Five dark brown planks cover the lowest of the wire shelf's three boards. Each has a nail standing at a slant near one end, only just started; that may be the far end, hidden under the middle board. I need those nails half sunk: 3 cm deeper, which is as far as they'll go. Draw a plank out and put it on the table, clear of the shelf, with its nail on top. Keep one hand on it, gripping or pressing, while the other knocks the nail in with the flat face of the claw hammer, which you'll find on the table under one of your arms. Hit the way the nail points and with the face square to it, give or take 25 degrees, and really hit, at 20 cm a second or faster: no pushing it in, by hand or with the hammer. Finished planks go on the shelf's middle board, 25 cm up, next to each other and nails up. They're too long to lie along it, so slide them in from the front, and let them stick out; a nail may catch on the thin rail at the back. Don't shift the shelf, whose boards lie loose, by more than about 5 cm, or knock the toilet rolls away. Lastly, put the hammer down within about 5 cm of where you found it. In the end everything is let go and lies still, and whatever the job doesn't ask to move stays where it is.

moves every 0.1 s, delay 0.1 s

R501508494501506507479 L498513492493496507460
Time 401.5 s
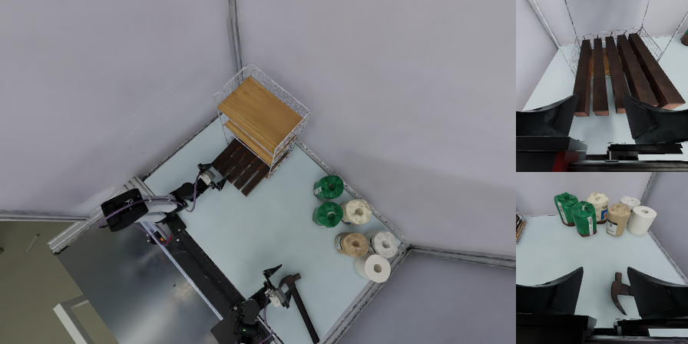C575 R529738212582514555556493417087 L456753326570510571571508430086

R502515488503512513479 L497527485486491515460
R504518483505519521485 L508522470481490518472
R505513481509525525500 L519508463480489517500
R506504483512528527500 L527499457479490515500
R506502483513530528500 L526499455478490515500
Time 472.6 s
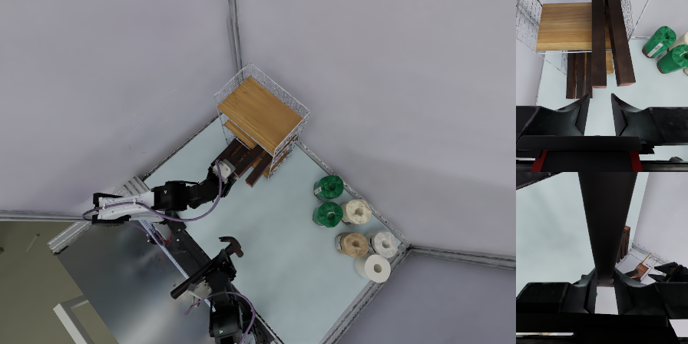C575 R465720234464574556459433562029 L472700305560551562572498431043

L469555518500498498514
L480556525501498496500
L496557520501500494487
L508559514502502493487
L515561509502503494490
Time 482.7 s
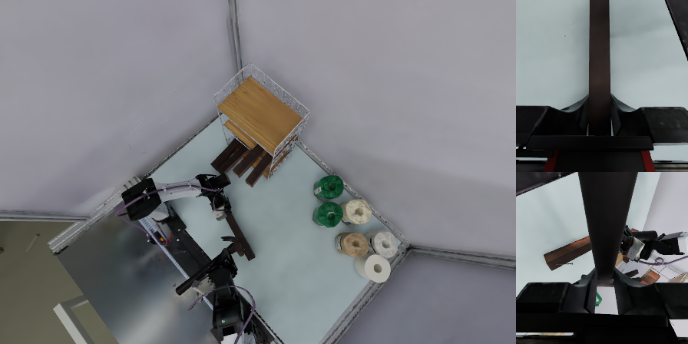C575 R465733233464575555459434563029 L463771273543556430414502449034

R499496502 L490506485494502502490
R499494502503500501490 L490506486494502502490
R499495501 L490506486494502502490
R500496500 L490506486494502502490
L490506486494502502490
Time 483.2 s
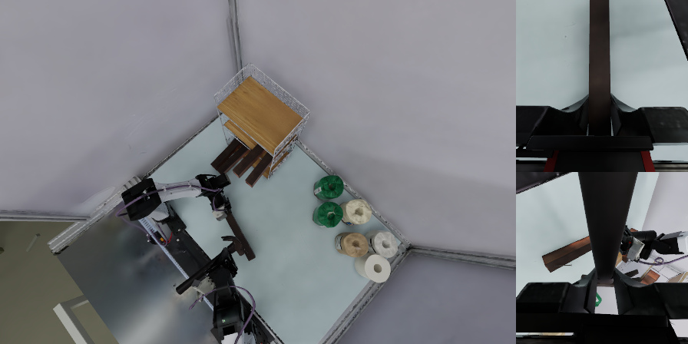C575 R465733234464574557459433562029 L463771273543556430414502449034

L490506486494502502490
L490506486494502502490
L490506486494502502490
R492506516 L493506491496501502490
R484511534 L495507496499500502490
R479514544 L495507496
R478512549 L495506495
R485495537504501500490 L495506495
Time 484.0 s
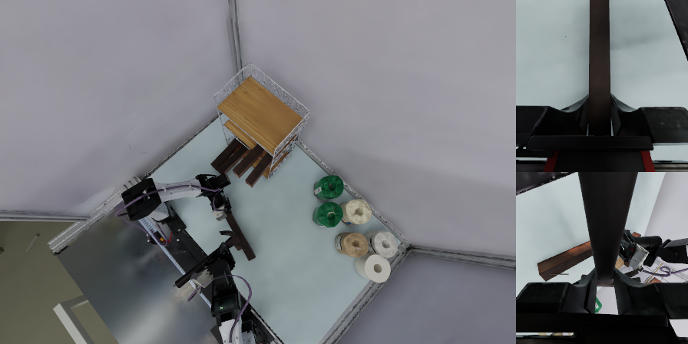C575 R461740240463577552458436565029 L463771273543556430414502449034

R492481528508502500490 L495507495
R519513489508502500490 L495506495
R544553453506501500490 L495506495
R529535467503501499490 L495506495
R504497499 L495506495
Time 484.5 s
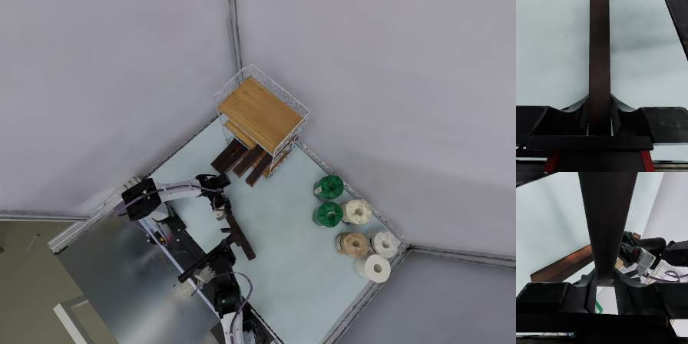C575 R464749238462572558460431560029 L463771273544556429414501448034

R476461535 L494506498
R469453543 L493506499
R481462529 L493506499
R495480513 L493506499
R527535470496503498490 L493506499
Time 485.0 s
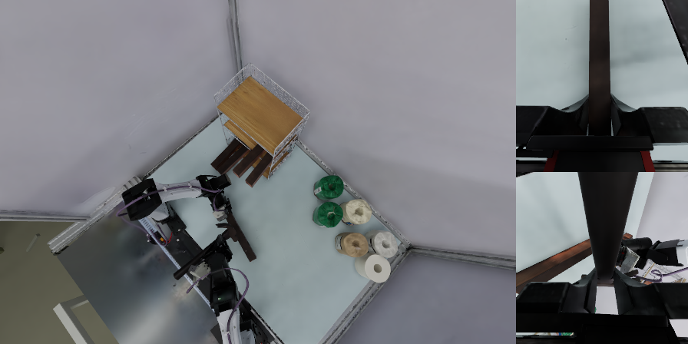C575 R458738247461571559459429558029 L464771272544555429414501448034

R552580436494503497490 L493506499
R534553456495502498490 L493506499
R505503496496501497490 L493506499
R476459536 L492506501
R469452543 L491506501501500503490
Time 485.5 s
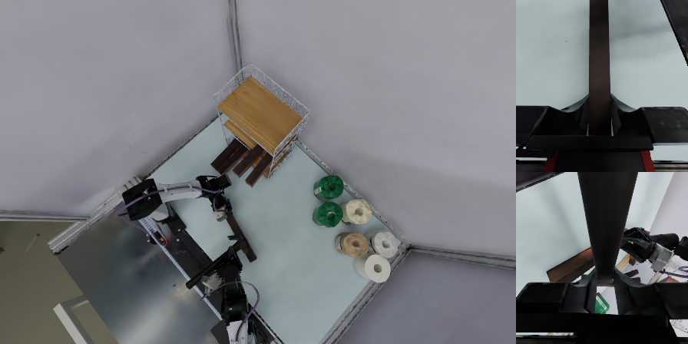C575 R466751236463574557460432562029 L464771272544554428414502449034

R481462530 L491507501501500504490
R495480513 L491506501501501503490
R527536470496503497490 L491507501501501504490
R552580436494503497490 L491507501501501504490
R534554456494502497490 L491506501501500504490
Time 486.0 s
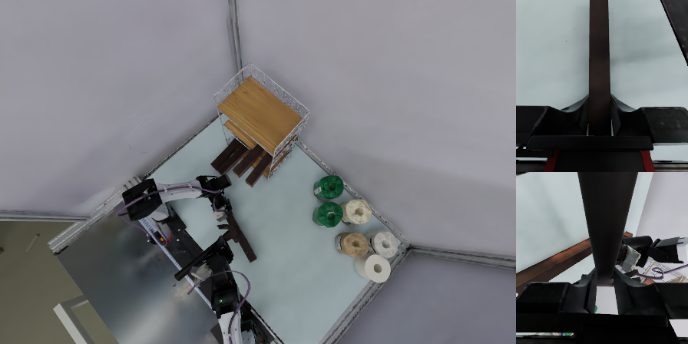C575 R461743243461570559460429558029 L464771272544554428414502449034

R504503496495501497490 L491506501501501504490
R480454527 L491506502502500503490
R480444526 L491506503502500504490
R500449500 L492506502502500503490
R518466477498502498490 L492506502502500503490
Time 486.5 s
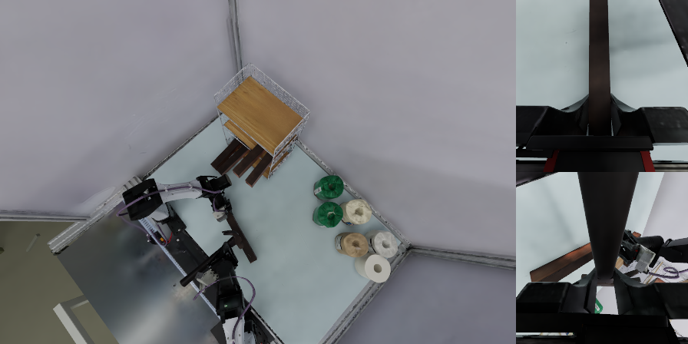C575 R463742240461571558460430559029 L464771271544553428414502449034

R520488471495502497490 L492506503502500503490
R515498476494501497490 L492506502502500503490
R506503489495499498490 L492506502502500503490
R502505495496498498490 L492506503502500503490
R501504498497498498490 L491506502502500504490
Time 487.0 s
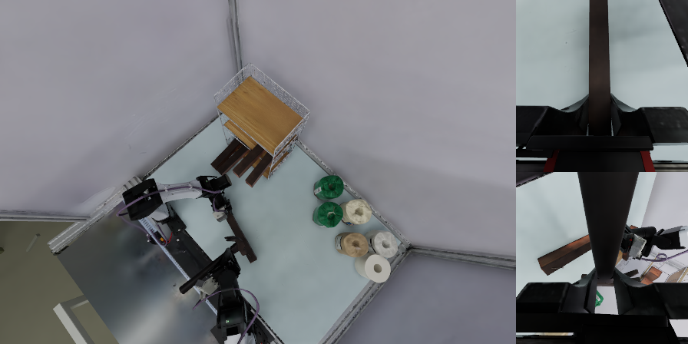C575 R467735234463572559461431561029 L464771271544553428414502449034

R500502499498498498490 L491506502502500504490
L492505503502500503490
L492506503502500503490
R500499502 L492506503502500503490
R500496502 L492506502502500503490
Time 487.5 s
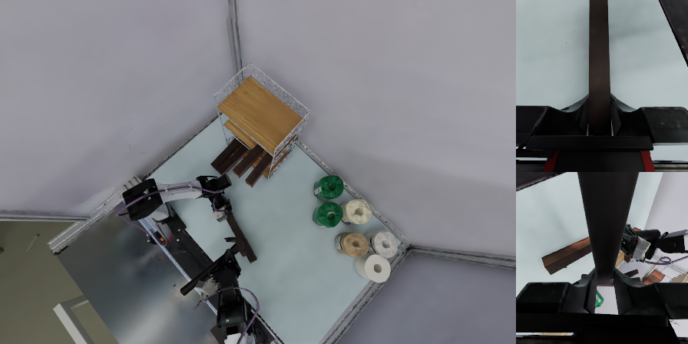C575 R467737233464574556459433562029 L464771271544553428414502449034

R500494503 L492505503502500503490
R500494503 L492506502502500503490
R500495502 L492506503502500503490
R500497501 L492506503502500503490
L492506502502500503490
